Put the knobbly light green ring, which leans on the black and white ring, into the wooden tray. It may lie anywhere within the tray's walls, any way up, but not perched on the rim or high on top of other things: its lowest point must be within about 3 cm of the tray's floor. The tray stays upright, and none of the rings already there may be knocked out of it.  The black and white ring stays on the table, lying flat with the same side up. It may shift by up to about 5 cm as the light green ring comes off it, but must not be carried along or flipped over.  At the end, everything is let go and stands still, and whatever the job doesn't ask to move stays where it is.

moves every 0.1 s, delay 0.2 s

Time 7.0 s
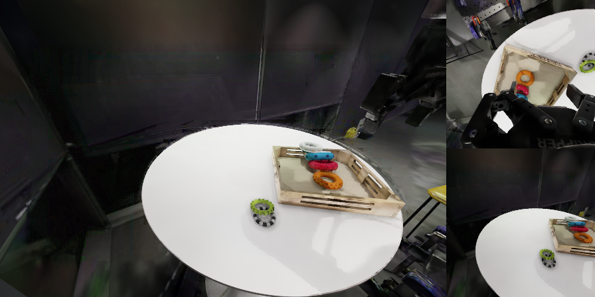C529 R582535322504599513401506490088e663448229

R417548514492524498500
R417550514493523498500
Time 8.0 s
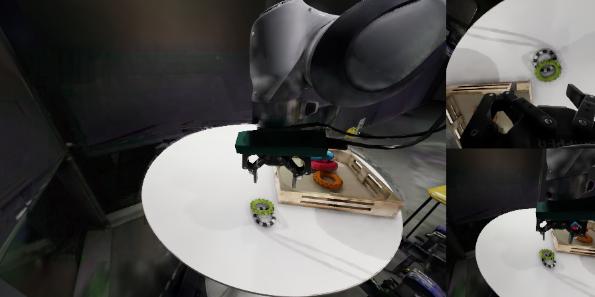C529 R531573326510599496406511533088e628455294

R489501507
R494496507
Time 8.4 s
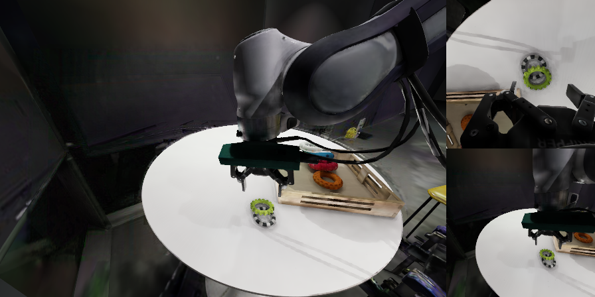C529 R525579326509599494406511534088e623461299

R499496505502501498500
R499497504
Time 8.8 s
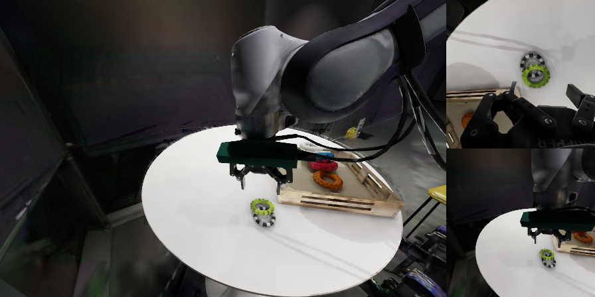C529 R525578327510599495407511534088e622461299

hold
hold
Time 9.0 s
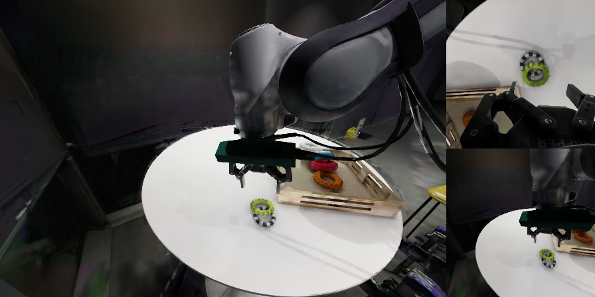C529 R525577327511599496407511535088e622461299

hold
hold
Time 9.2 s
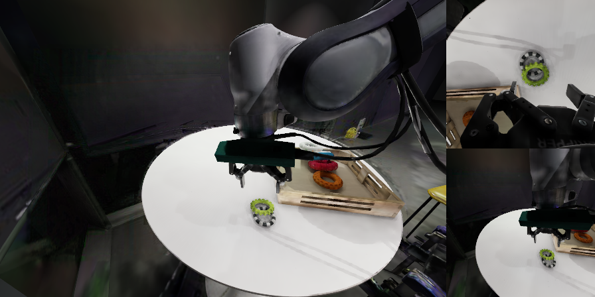C529 R525577328511599496407512535088e622461299

hold
hold
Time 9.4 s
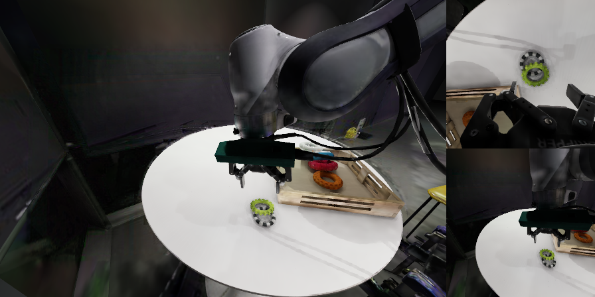C529 R525578328511599496407512535088e622461299

hold
R503507500
R506513501
R509525501501500501500
R510534501
R508538499
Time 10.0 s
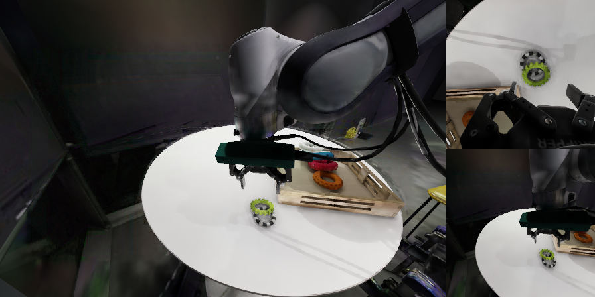C529 R525579328511599496407512535088e622461300

R505537497501500503500
R502530497500500503500
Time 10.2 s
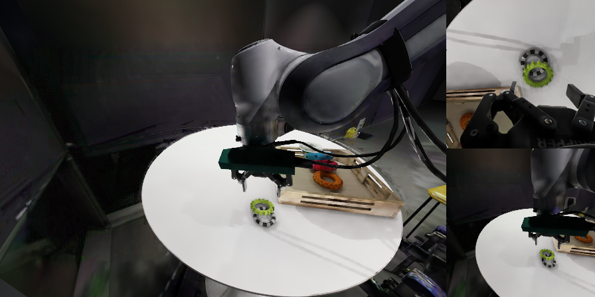C529 R527584329512599496407512535088e621463301

R501524497500500503500
R500516498
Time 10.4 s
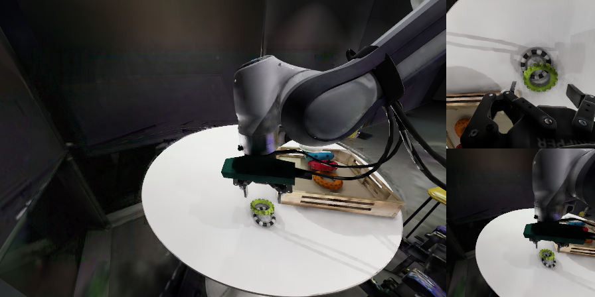C529 R528589329511599496407512535088e620464302

R500511498
R500507497
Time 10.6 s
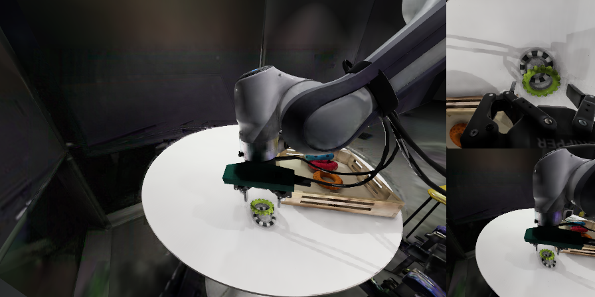C529 R528593329511599495407512535088e619465303

R500504497
R500502498
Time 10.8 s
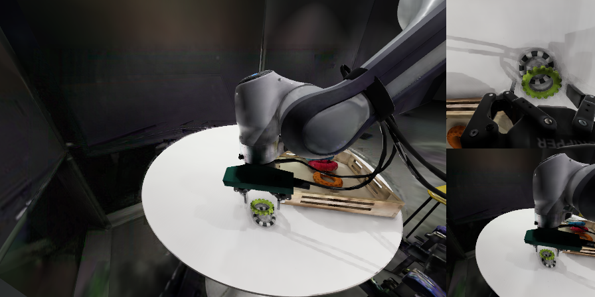C529 R528594329511599495407512535088e619466304

R500502498
R500502498
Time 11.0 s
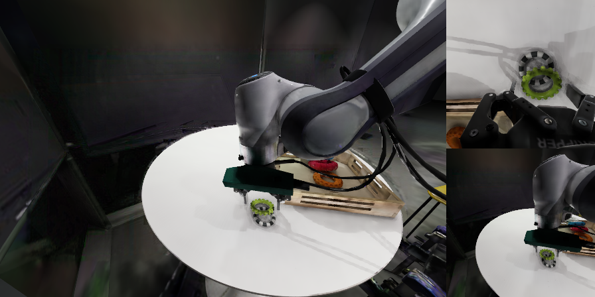C529 R528594329511599495407512535088e619466304

R502501498
R502500498501500501460
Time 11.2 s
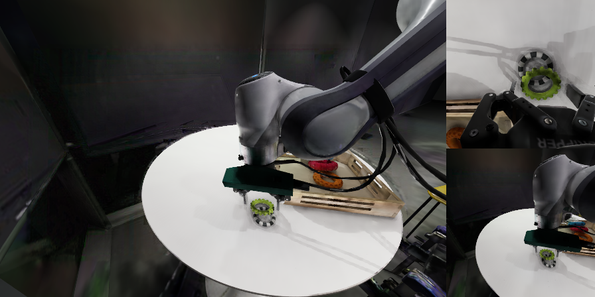C529 R527595328510599495407511535088e619466304

R503498499501500500460
R503497500501500500460
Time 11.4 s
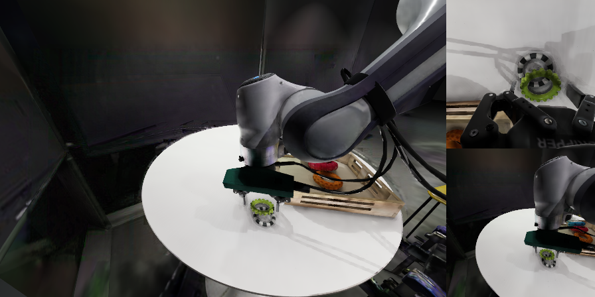C529 R527595328509599495407510535086e619466304

R502496501501500500460
R503498500501500500460
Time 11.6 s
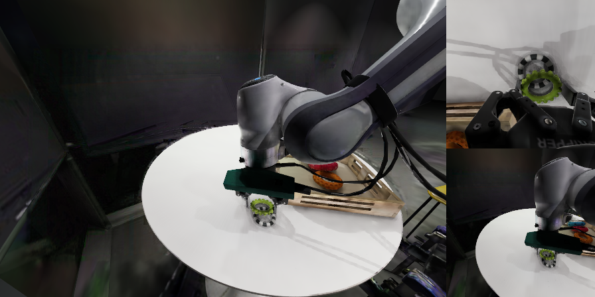C529 R527596328509600496407510535070e619466304

R502499500501500500460
R501499500500500500460
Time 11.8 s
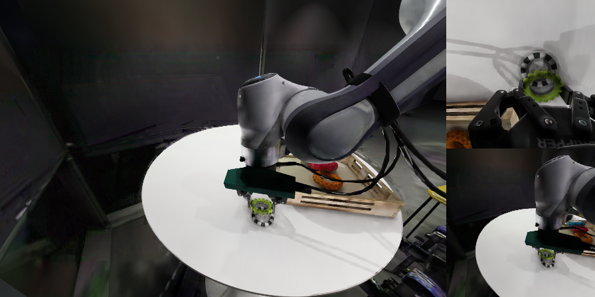C529 R528595328509600496407510535065e619466304

hold
hold
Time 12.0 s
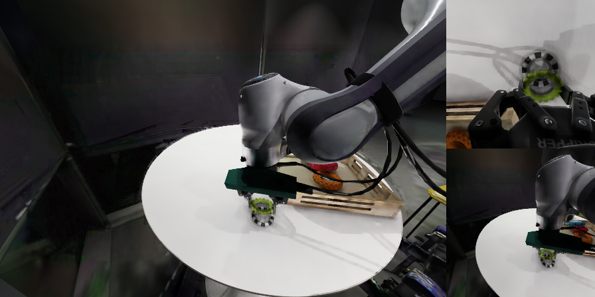C529 R528595328509600496407510535065e619465303

hold
hold
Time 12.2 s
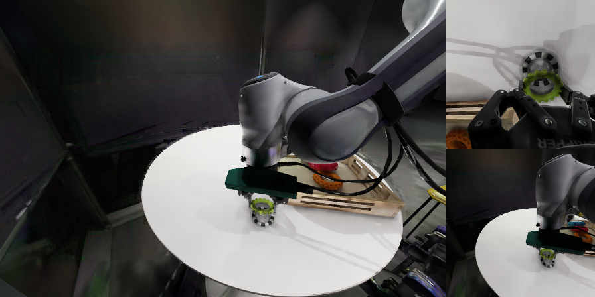C529 R528595328509600497407509535065e619465303

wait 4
R499492500
R499484500
R499462500500502500490
R500442499499504500490
R508425503500516500490
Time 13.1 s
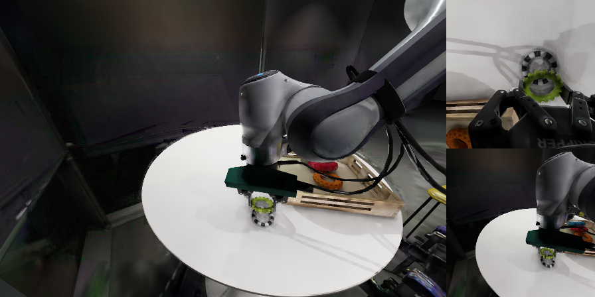C529 R528593329508600497407509535065e620464302

R517415508500526500490
R534427521501536501490
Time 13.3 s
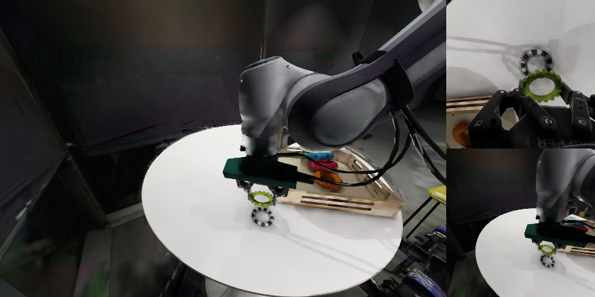C529 R527586329507600498408508539065e622461299

R547443531501543501490
R559470538501547502490
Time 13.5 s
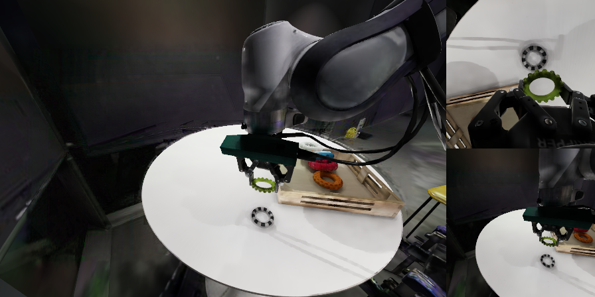C529 R528573331506600498414506551065e626456294

R566490542501548501490
R568510543501547502490
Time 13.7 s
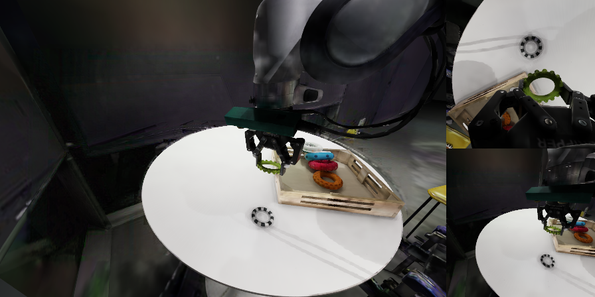C529 R534564337504600498427504569065e631452289

R566523543502546503490
R555532535501535503490
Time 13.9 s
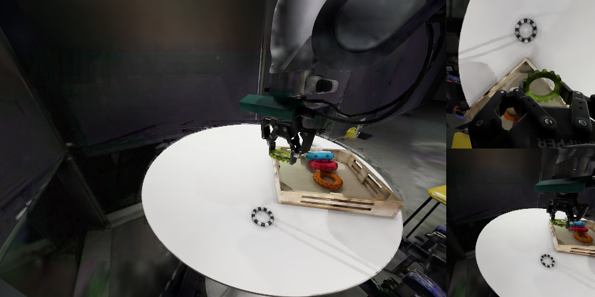C529 R544562345503600499446503584065e635449286

R546536528500525502490
R528532515500515502490
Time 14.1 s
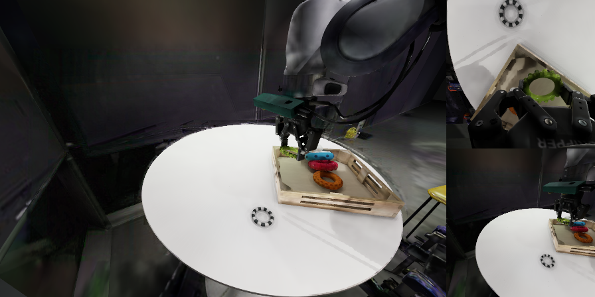C529 R554565353502600500467501594065e637448286

R514527506499508501490
R502518500499503501490
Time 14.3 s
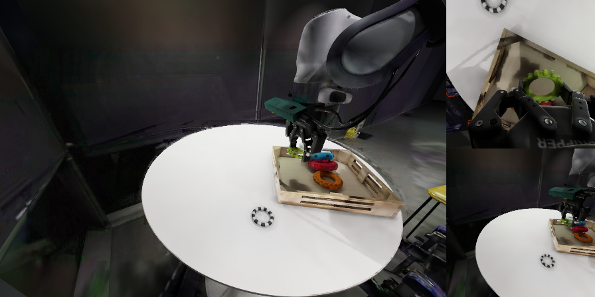C529 R562570358501600500479500598065e639448287

R497512499
R496508500
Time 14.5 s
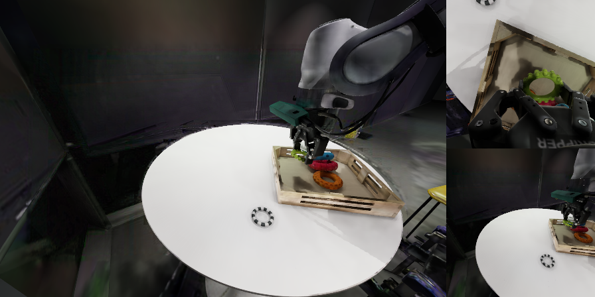C529 R564573359501600500483500598065e639448287

R497507500
R497507500
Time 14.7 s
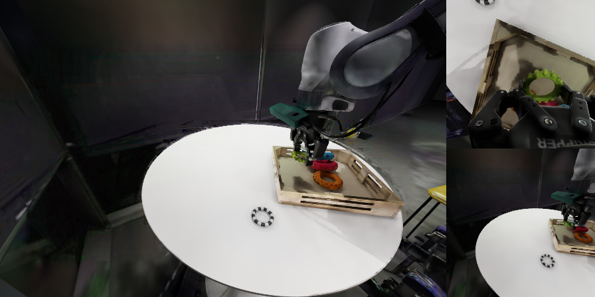C529 R564574358500600500483500599065e639449288

R497507500
R497506500
R497505500
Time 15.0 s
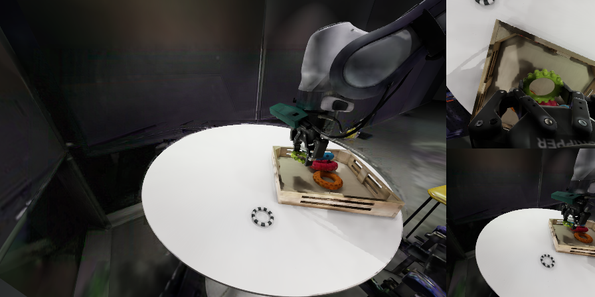C529 R564574358500600500483500599065e639449288

R498502501
hold
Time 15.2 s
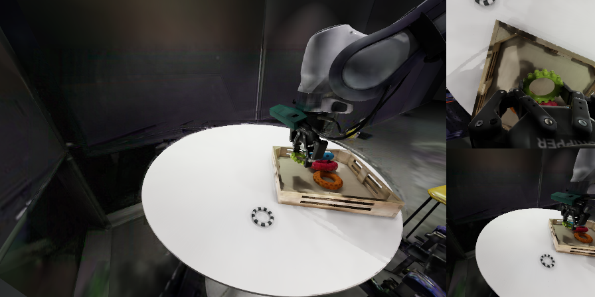C529 R564575358500600500483500599065e639449288

R500499502
R499498502
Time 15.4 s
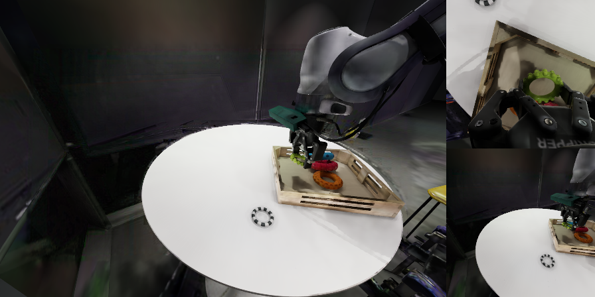C529 R564576358500600499483501599065e639449289

R499498502
R499499501
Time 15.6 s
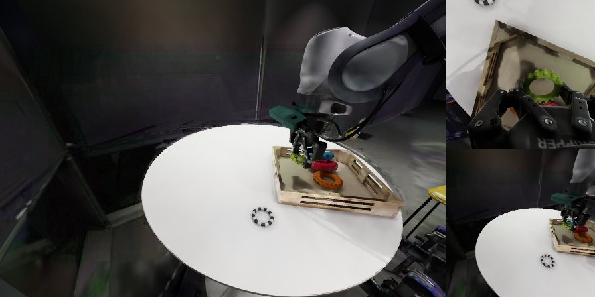C529 R564576358500600500483500599065e639449289

hold
hold
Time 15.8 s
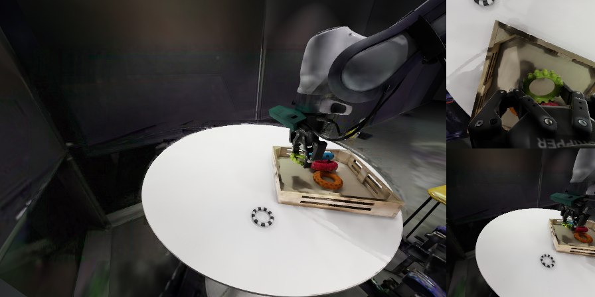C529 R564575358500600500483500599065e639449289

hold
R500507500
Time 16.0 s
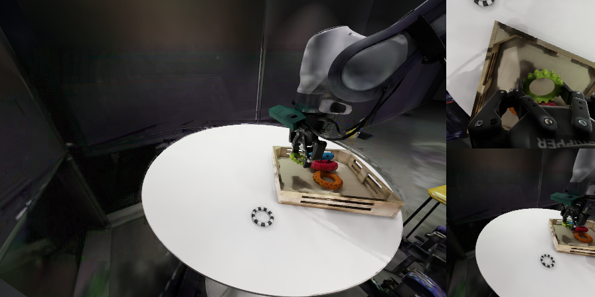C529 R564575358500600500483500599065e639449289

R500515500
R500526500
R499536500
R500539500
